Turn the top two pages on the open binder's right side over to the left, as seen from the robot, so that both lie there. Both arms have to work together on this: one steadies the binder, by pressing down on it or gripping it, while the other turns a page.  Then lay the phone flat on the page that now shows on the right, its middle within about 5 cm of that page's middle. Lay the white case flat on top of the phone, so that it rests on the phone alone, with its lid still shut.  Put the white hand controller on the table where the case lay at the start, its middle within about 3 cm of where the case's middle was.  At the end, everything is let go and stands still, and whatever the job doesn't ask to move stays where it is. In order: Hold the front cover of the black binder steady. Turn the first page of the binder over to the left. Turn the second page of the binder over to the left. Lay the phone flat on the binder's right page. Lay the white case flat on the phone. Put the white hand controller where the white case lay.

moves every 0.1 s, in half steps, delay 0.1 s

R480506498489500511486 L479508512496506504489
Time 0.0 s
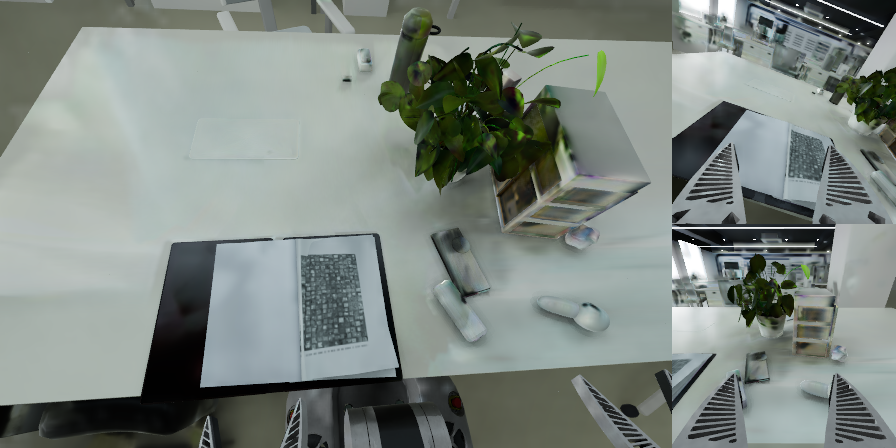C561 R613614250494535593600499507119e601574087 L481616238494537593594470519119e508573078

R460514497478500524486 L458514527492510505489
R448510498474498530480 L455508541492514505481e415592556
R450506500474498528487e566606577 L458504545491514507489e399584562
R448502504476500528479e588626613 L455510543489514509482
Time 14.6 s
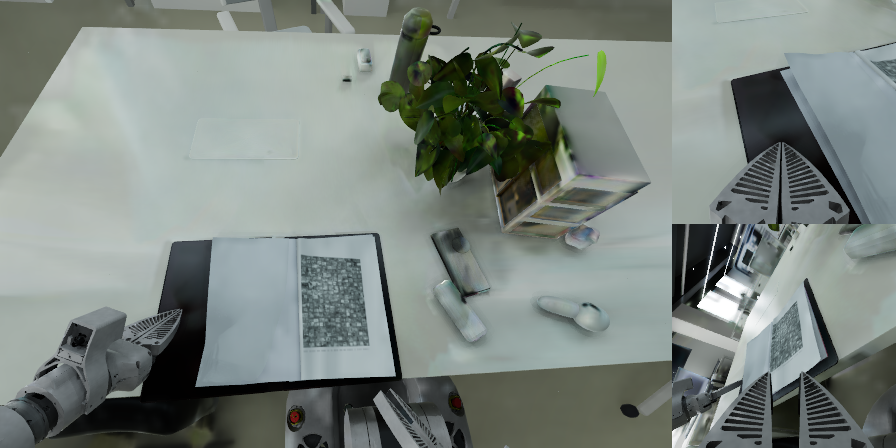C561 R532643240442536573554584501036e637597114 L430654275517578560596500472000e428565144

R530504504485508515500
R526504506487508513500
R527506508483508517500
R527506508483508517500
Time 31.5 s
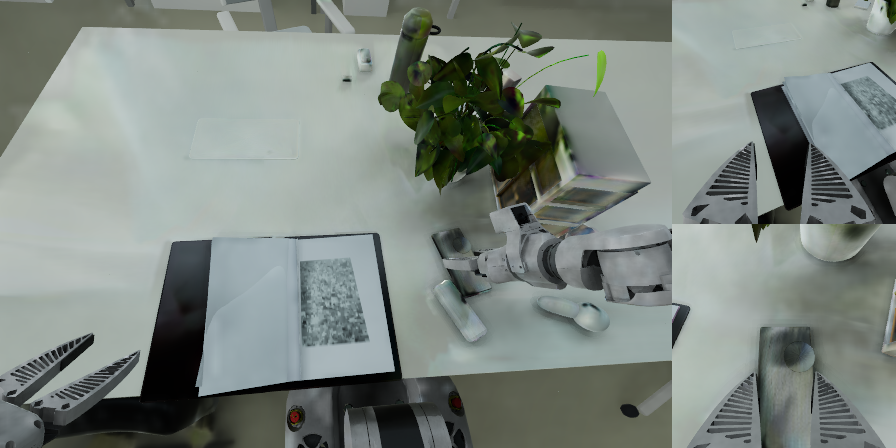C561 R584652309489593535596500529072e647556224 L424622257518578560596500472069e427546126

R465434511
R442454494500494502500
R429468484500492502500
R424482476500492500500
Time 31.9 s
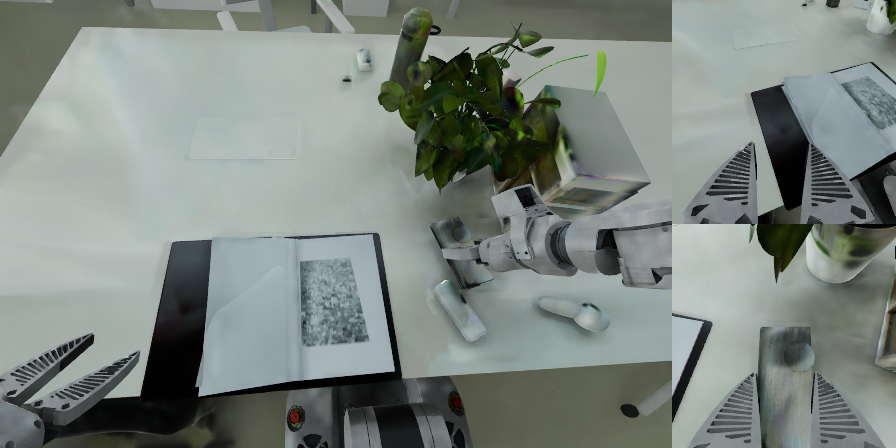C561 R576642309488593535595500532072e644552227 L424622257518578560596500472069e427546126

R422484476502492500500
R422488474502494502500e475484516
R422492474500494502500e473480518
R423488478502494502500
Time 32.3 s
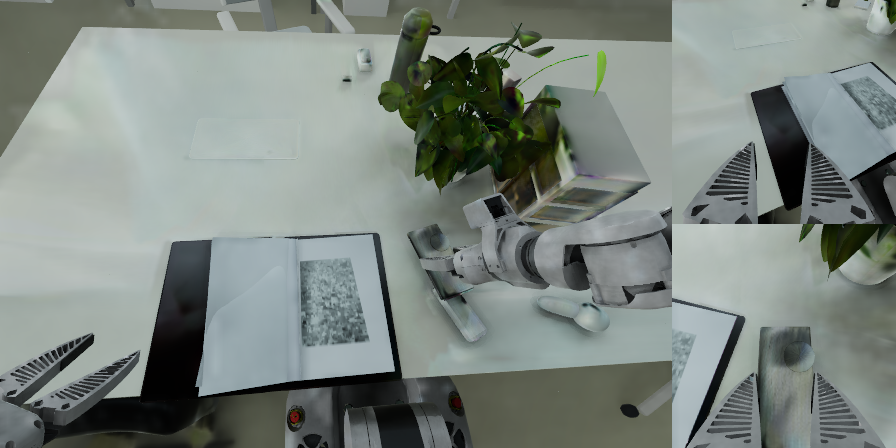C561 R564642304487593534593499536072e640551230 L424622257518578560596500472069e427546126

R423488478502494502500
R426496470500494502500
R424498470500492502500e463480517
R424498468500492502500e460472519
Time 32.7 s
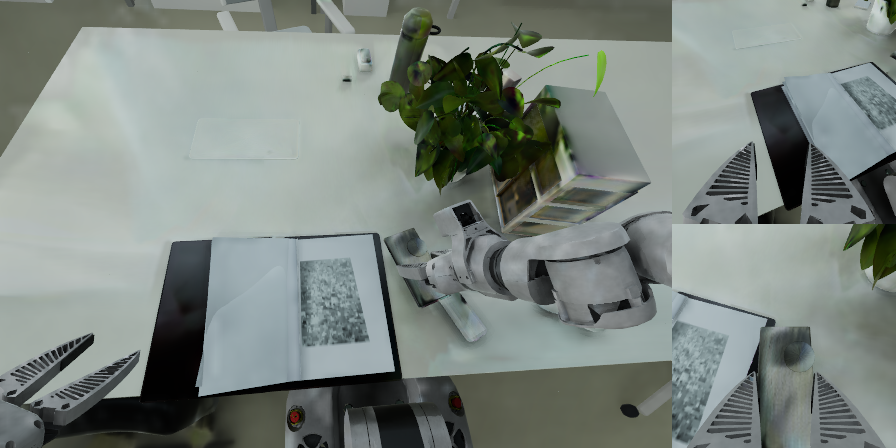C561 R551641299486593534592500540072e633550233 L424622257518578560596500472069e427546126

R422486476502494502500
R420488476502494502500
R426494472500494500500
R426498470500494500500e449476514
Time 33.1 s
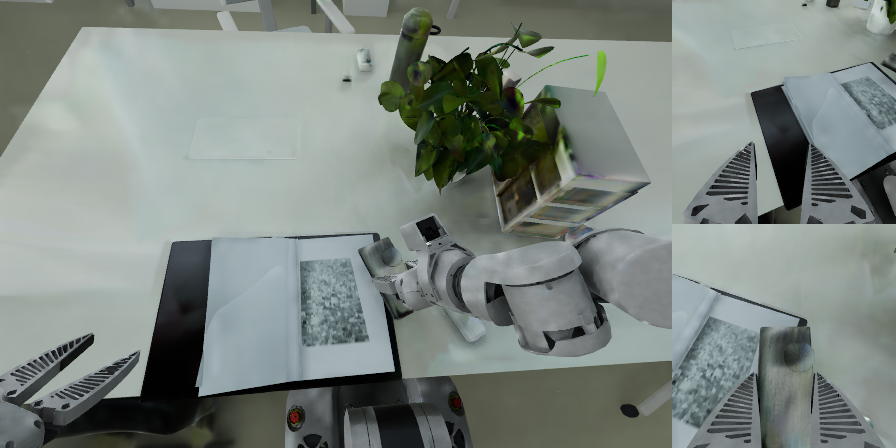C561 R537641294484593534590499544072e625547236 L424622257518578560596500472069e427546126

R426500470500494502500e449472512
R423494478502494502500
R425498478502494502500
R455502482
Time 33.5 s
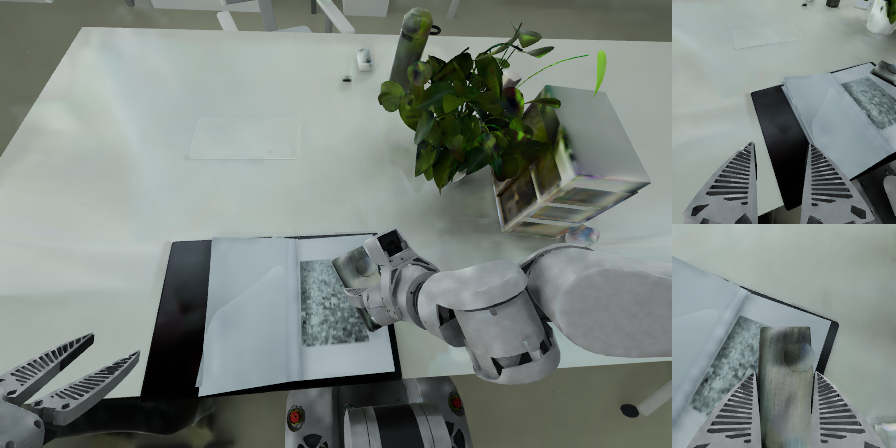C561 R522642288482593533587499549072e615544237 L424622257518578560596500472069e427546126

R463514483e468478504
R463520487500498500500e464476503
R454510492
R472502496
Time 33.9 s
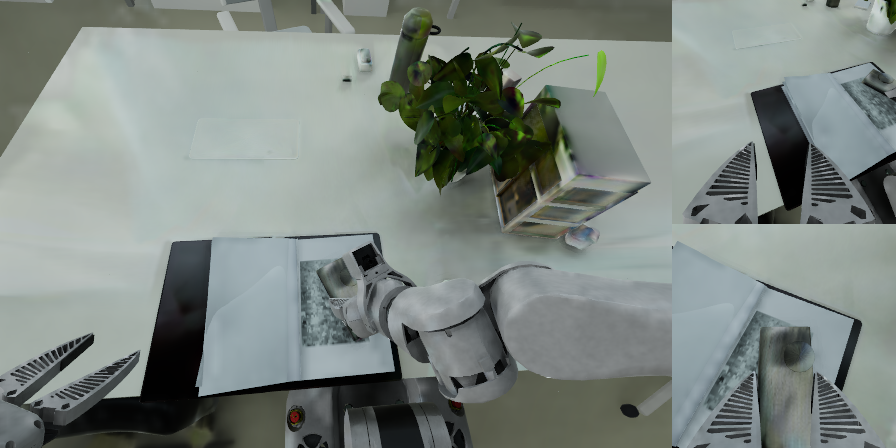C561 R516645285482593533586499550072e609543238 L424622257518578560596500472069e427546126

R488514495
R496522500e492486501
R498524500e490484501
R492506505
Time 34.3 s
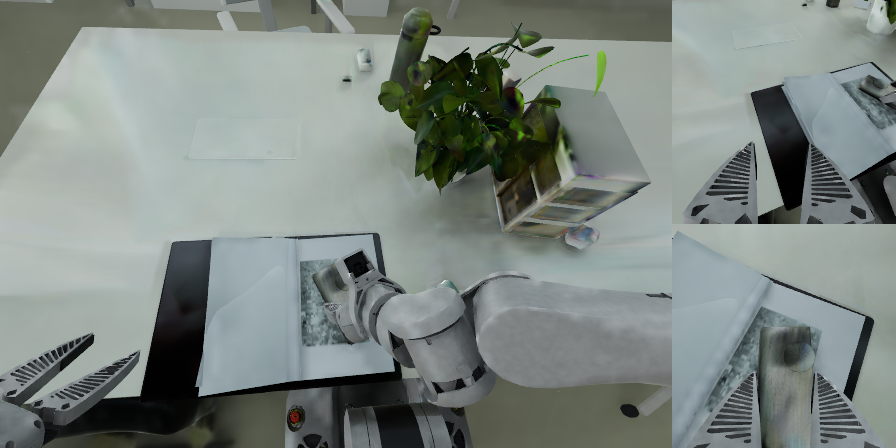C561 R515650284482593532586499551072e606543238 L424622257518578560596500472069e427546126

R492504505
R496508504
R496512502
R496512500e494488502
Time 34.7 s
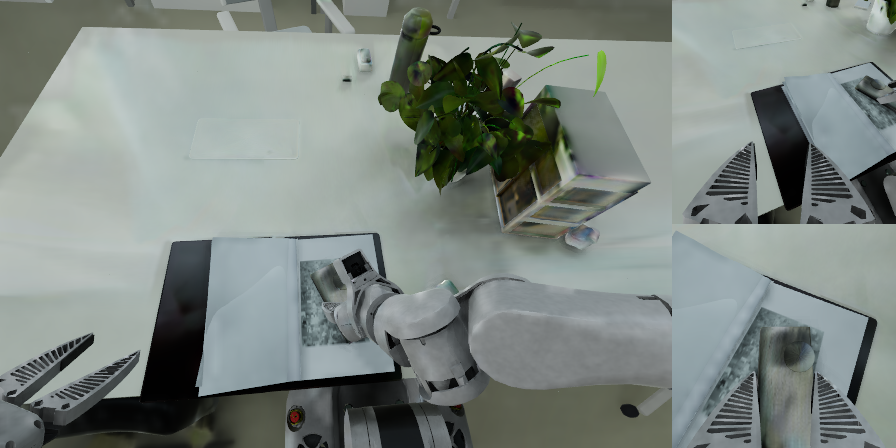C561 R514651284482593533586499551072e605542238 L424622257518578560596500472069e427546126

R496510500e492484501
R494500504
hold
hold
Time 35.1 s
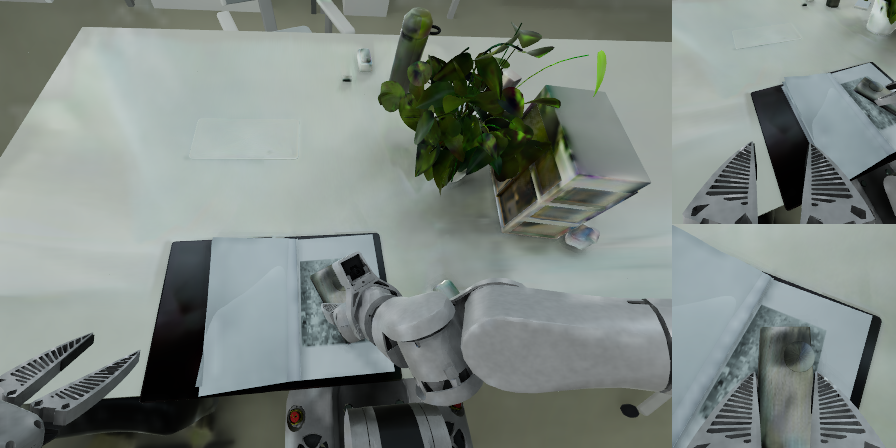C561 R514653284482593533586499551072e604541238 L424622257518578560596500472069e427546126

hold
hold
R500500500498500502525
R500500500498500502525
R502500502500502500515
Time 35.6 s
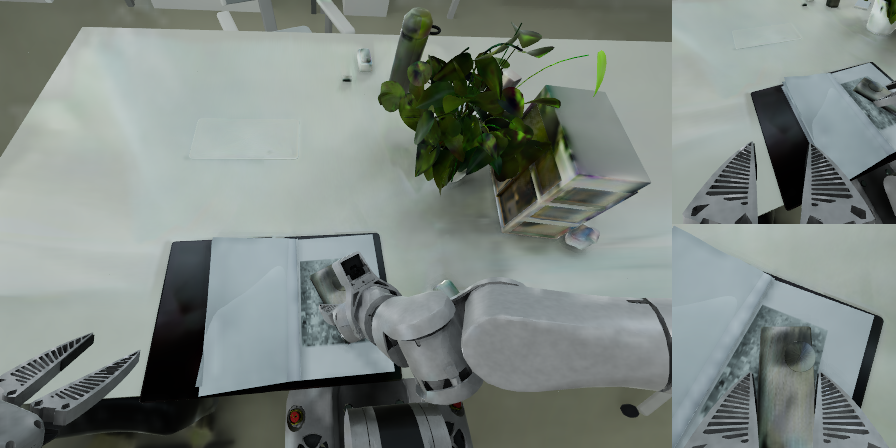C561 R514653284481593532586500551094e604541238 L424622257518578560596500472069e427546126

hold
hold
hold
hold
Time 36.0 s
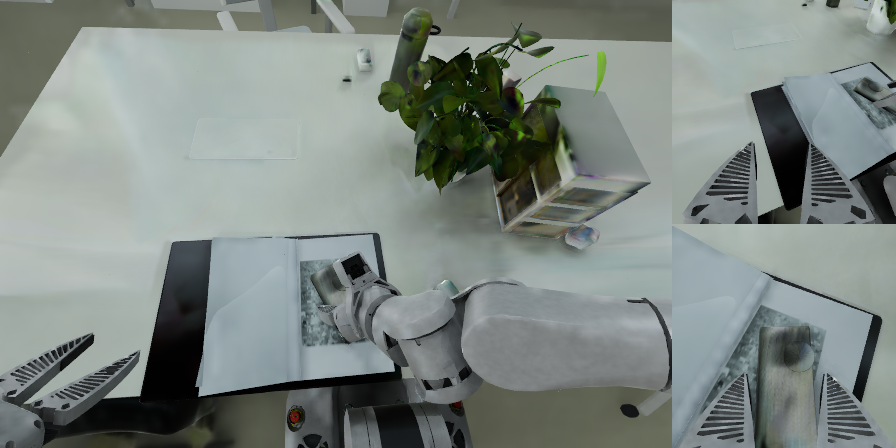C561 R514653284481593532586500550095e604540238 L424622257518578560596500472069e427546126

R498470496
R498442494
R514432495
R533440493
R553456492
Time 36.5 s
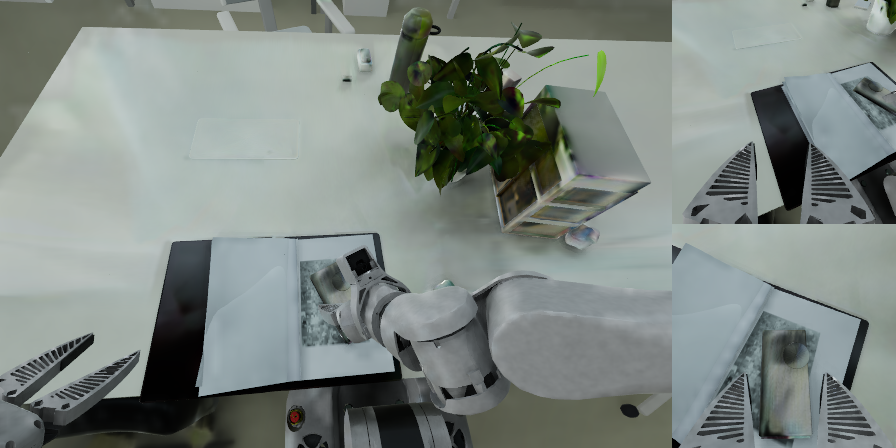C561 R516644283481593532587500550095e608534238 L424622257518578560596500472069e427546126

R563470495e558454497
R572482498500500500500e561458493
R566480499
R568486499500502500495
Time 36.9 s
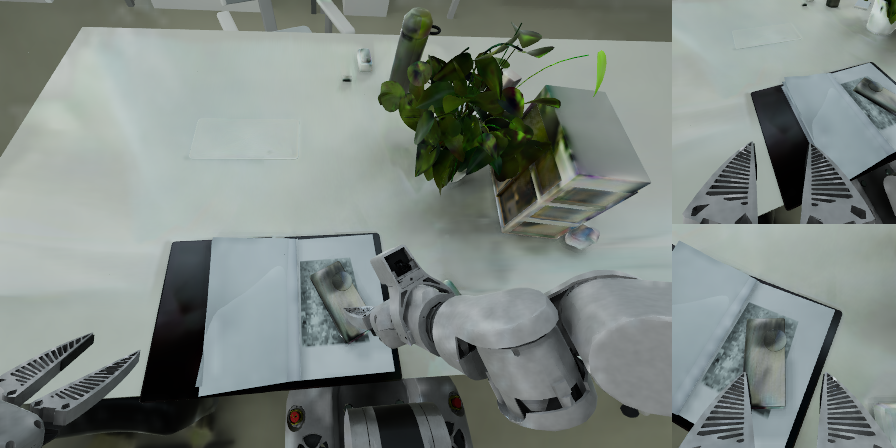C561 R529639281482593532586500550095e619527237 L424622257518578560596500472069e427546126

R570492499500502500495
R570494499
R570496499
R570496497498500500500
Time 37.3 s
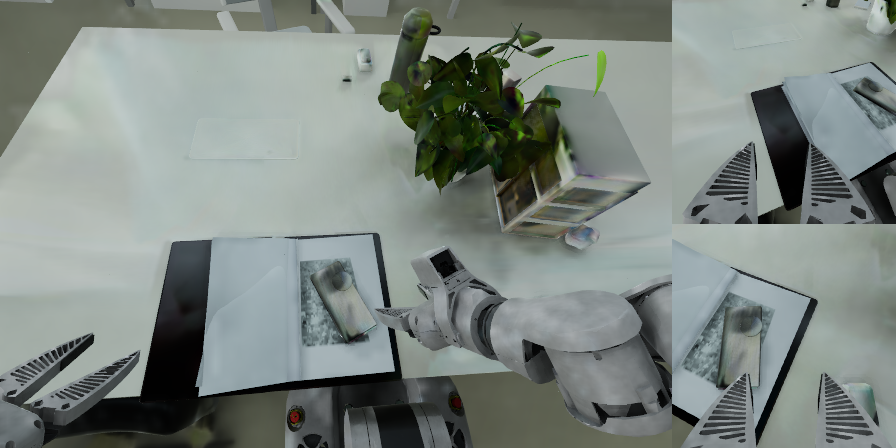C561 R544638280482593532587500549090e633524234 L424622257518578560596500472069e427546126

R571496495
R571496495
R571498493
R571498495500500500495
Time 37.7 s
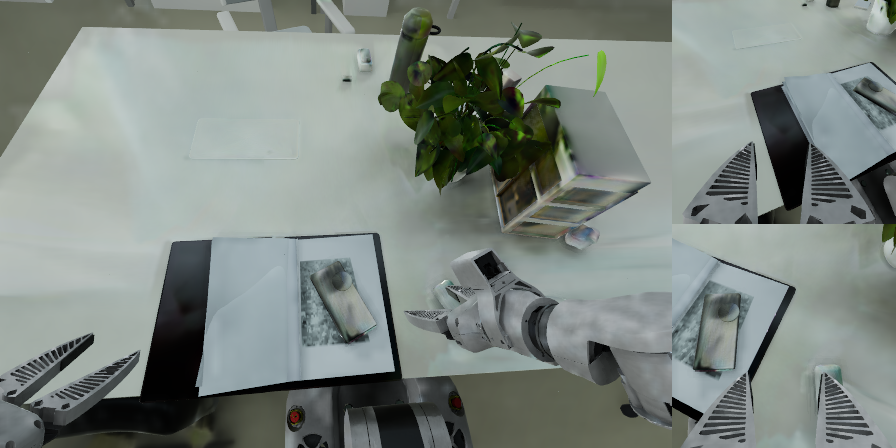C561 R559638279483594531587500549090e644522229 L424622257518578560596500472069e427546126

R567498495500500500495
R540496497
R534498499
R538502499500500500500
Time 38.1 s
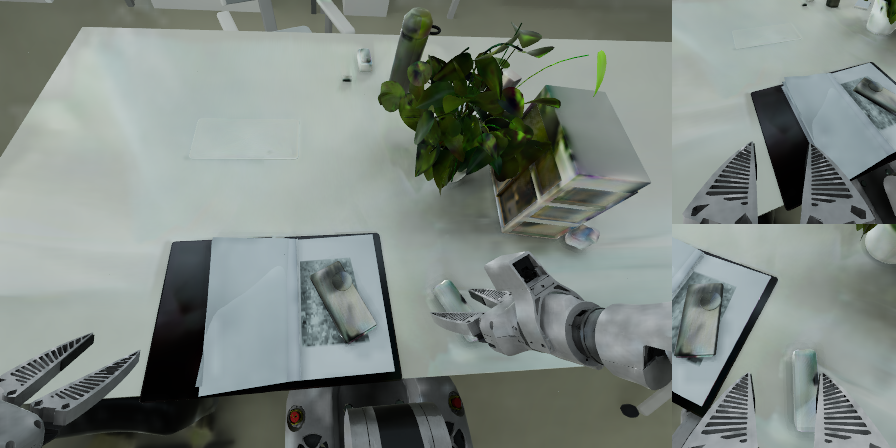C561 R569638279483594531587500549085e652522223 L424622257518578560596500472069e427546126

R540502497
R528500496e521516484
R518506499e515518491
R514516499
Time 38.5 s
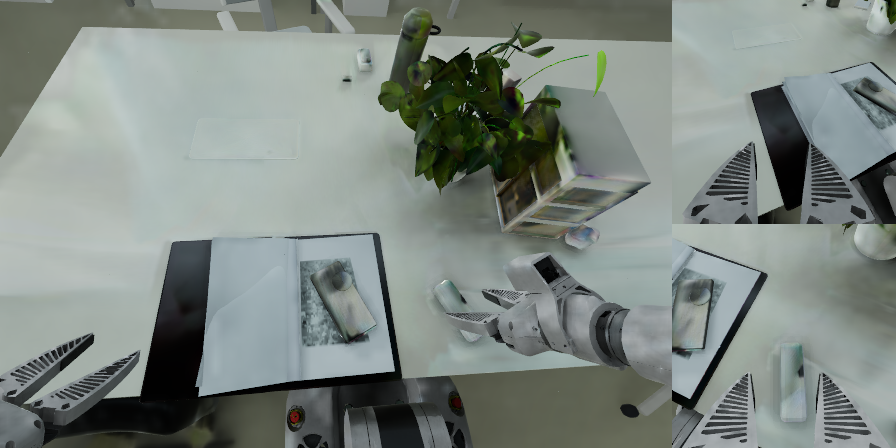C561 R574638279483594531588500548085e656523220 L424622257518578560596500472069e427546126

R512516499
R512514499
R510512499498500498500
R510514499
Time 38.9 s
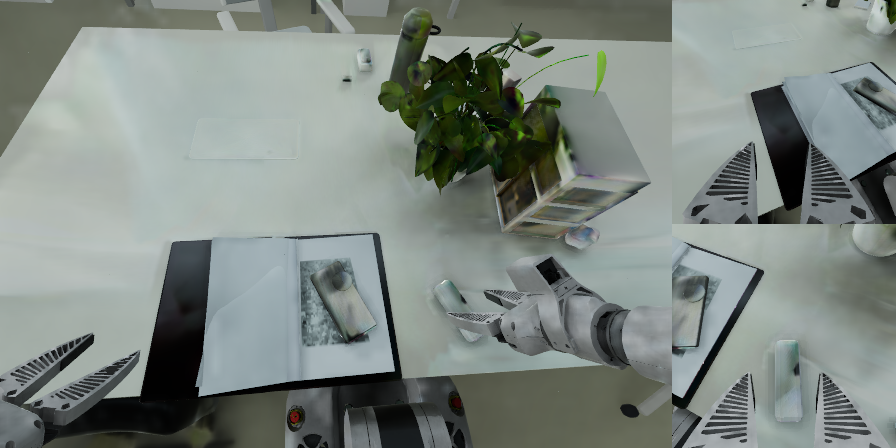C561 R577641279483594531588500548085e658525219 L424622257518578560596500472069e427546126

R510514497
R510514497
R508510499
R504506498
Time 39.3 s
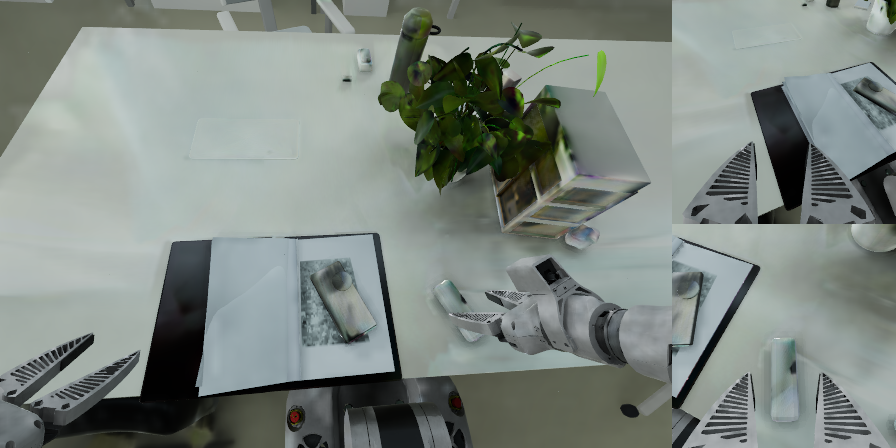C561 R578642279483594530588500548085e658525219 L424622257518578560596500472069e427546126

R502504498
R502504498
R502504498
R502504496
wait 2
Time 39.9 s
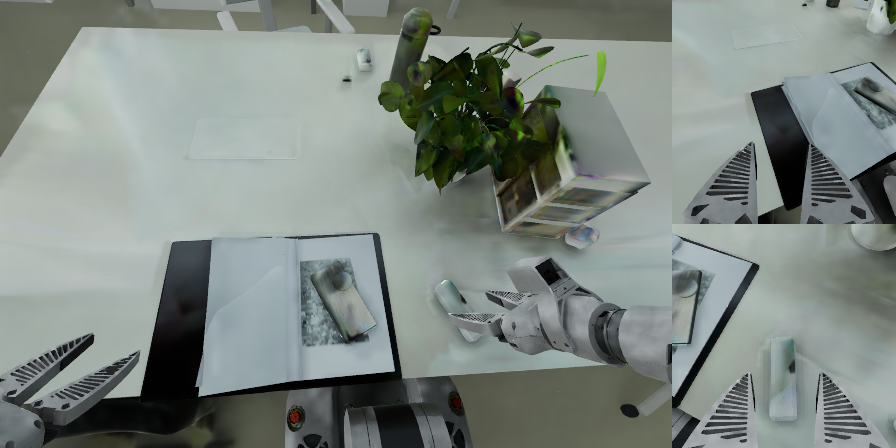C561 R578643279483594530588500548085e657526219 L424622257518578560596500472069e427546126

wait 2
R492526503500498500495
R485552509500498500495
R485554513500498500492
R487542509500500500492
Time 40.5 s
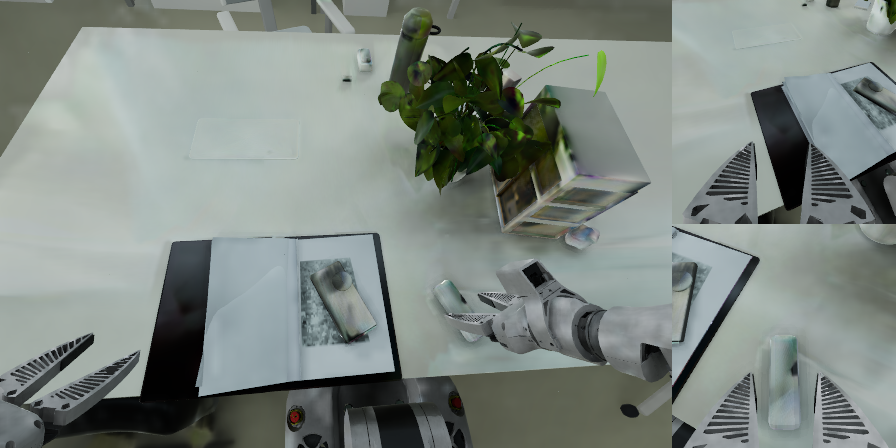C561 R577650280483594529587500550078e656529221 L424622257518578560596500472069e427546126

R491524509500500502492
R493510508
R495502508502500500492
R496498506502500500492
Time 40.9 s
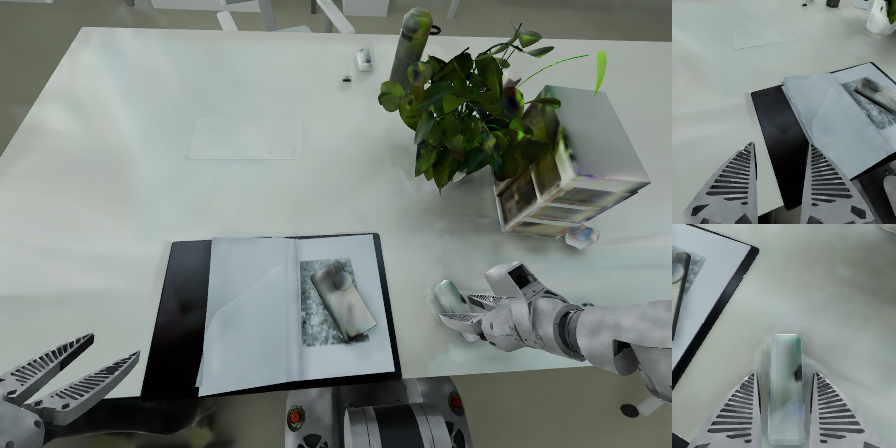C561 R576654280483594529587500550066e654531223 L424622257518578560596500472069e427546126

R497496508502502500492
R498496506502502500492
R496496506500502500492
R496498502500500502492
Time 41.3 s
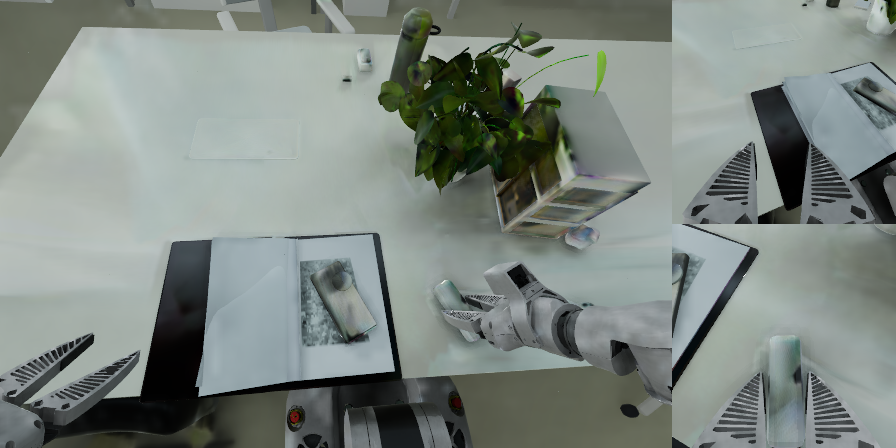C561 R576654281483594530587500550055e654531223 L424622257518578560596500472069e427546126

R500500502500500500492e504508496
R502500500500500500492
R502502496500500500492
R502502498500500500492
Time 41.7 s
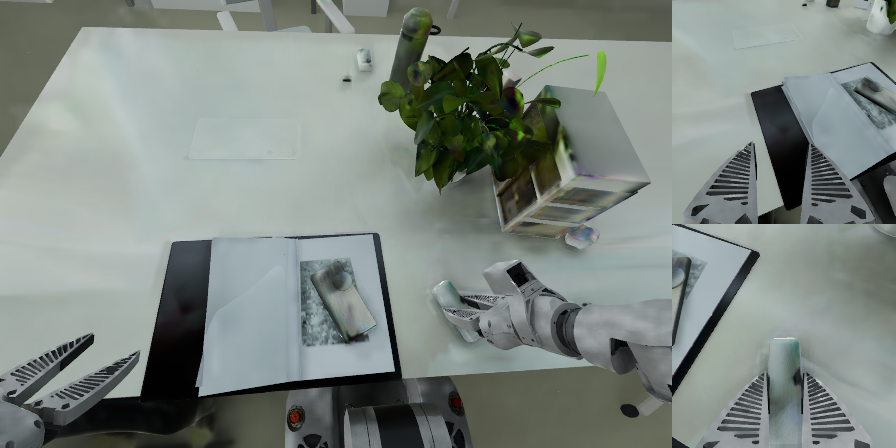C561 R575653281483594530587500549044e654532223 L424622257518578560596500472069e427546126

R502502498500500500495
R502502500500500500495
R502472500500500500506
R502444500
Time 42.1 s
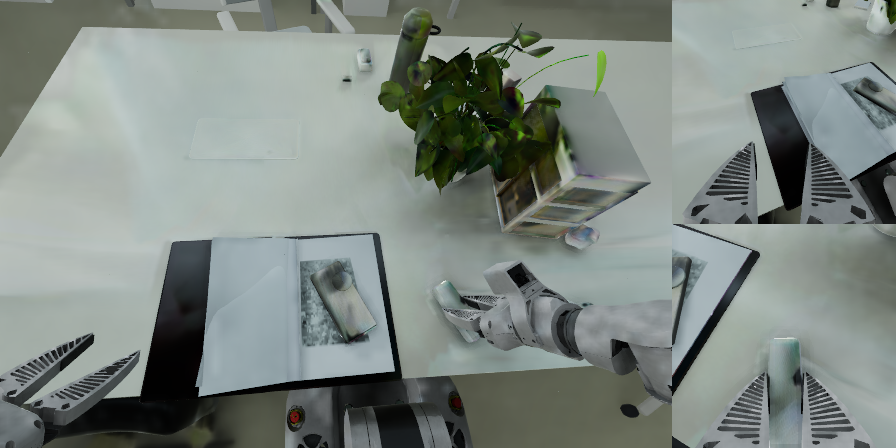C561 R576653281483594530587500549044e654531223 L424622257518578560596500472069e427546126

R482432505
R461436509
R443456508
R433470507
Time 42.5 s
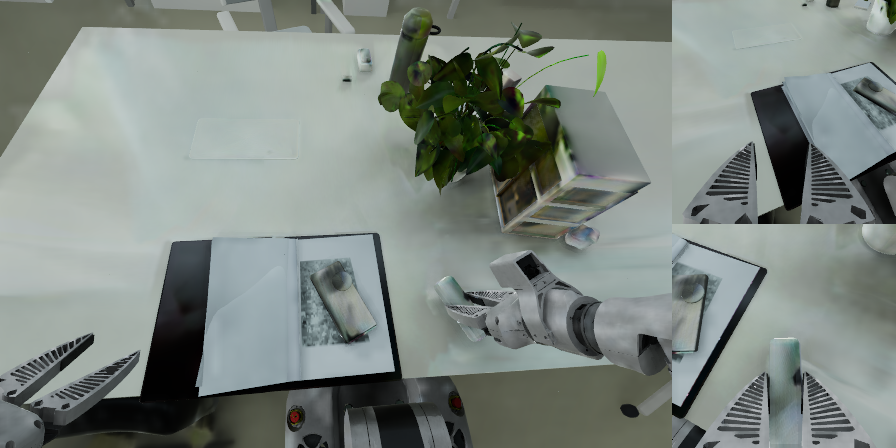C561 R571643281483594529587501549044e653527223 L424622257518578560596500472069e427546126

R427482510e449510534
R425492508e447516534
R428502500
R426500502
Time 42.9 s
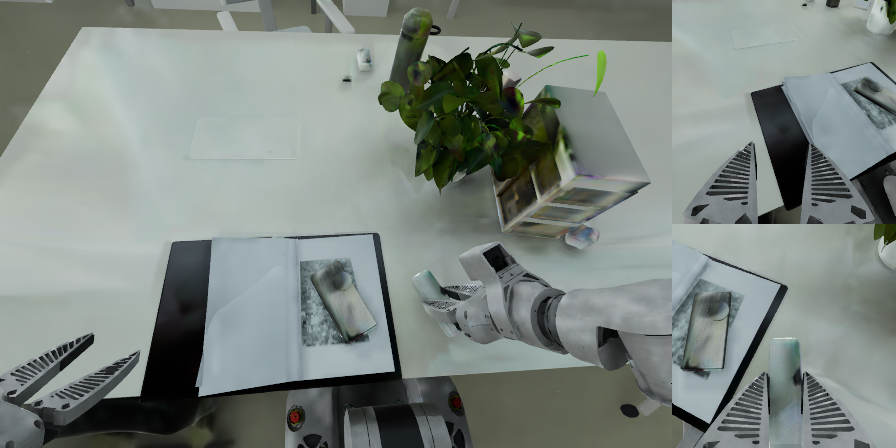C561 R558639282483594530587500549044e643527230 L424622257518578560596500472069e427546126

R423498506
R423500506
R423500504
R424500502
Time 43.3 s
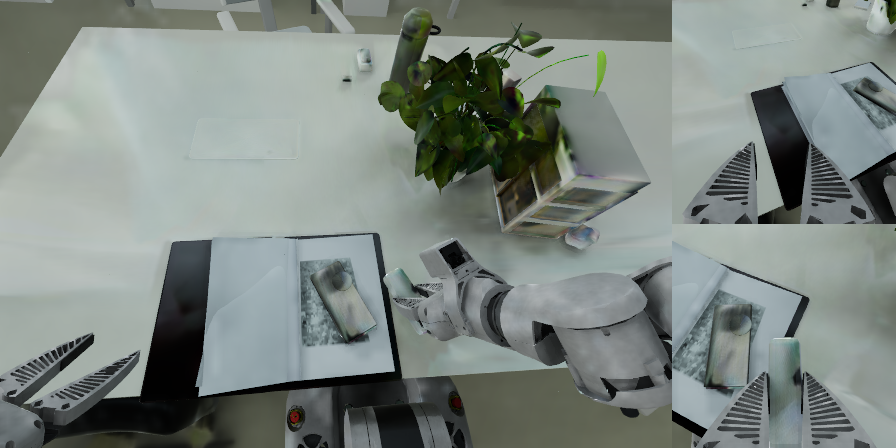C561 R544639283483594530587500550044e631528235 L424622257518578560596500472069e427546126

R421500504500498500500
R421500504
R424504500
R426506498
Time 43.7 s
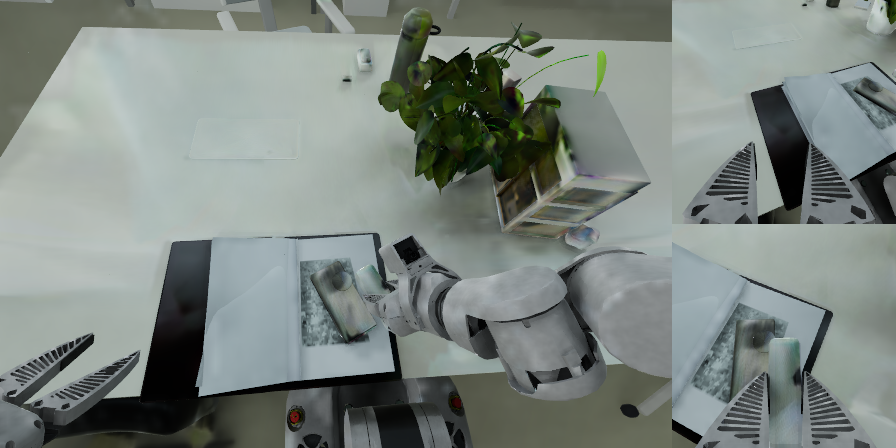C561 R529639284483594530587500550044e618530238 L424622257518578560596500472069e427546126

R452504496e452496502
R458508497e458498501
R455506507
R452508504
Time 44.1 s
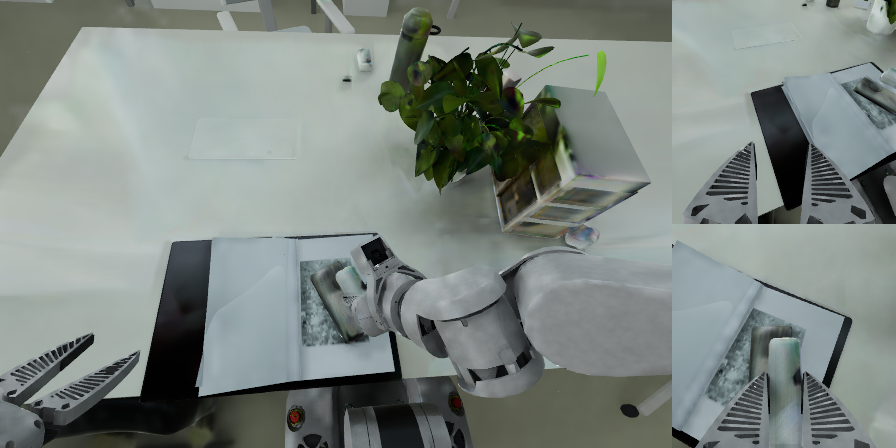C561 R520641284484594530586499550044e609531238 L424622257518578560596500472069e427546126

R466508495
R481514492
R488518493
R492520497
